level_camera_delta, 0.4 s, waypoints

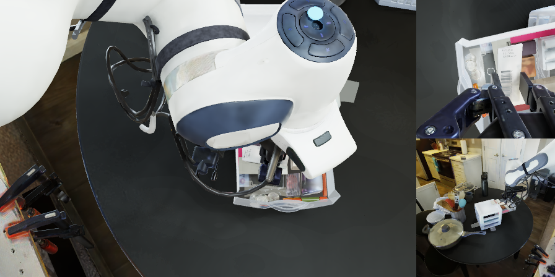R 91 724 237, -1 100 0, 22 1 98, 28. Camera 916, 0 94 34, 100 0 0

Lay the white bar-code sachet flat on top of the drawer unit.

R513496608500487500489
